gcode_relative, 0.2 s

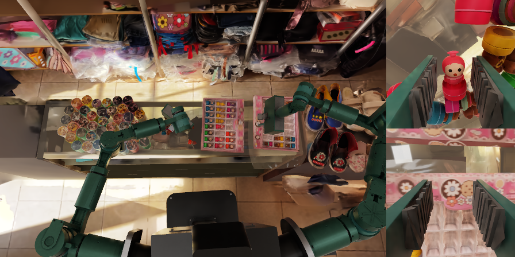R 463 -290 101, 15 20 -97, 98 -13 13, 34. L 501 103 21, 14 5 -99, 65 75 13, 29. Camera 78 45 1272, 30 -1 -95, -6 -100 -1

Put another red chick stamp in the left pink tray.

T1 G91 G1 X0.0 Y0.0 Z0.0 A0.0 B0.0 C0.0 S34.7
T2 G91 G1 X1.1 Y-1.2 Z0.5 A0.0 B0.0 C0.0 S29.2
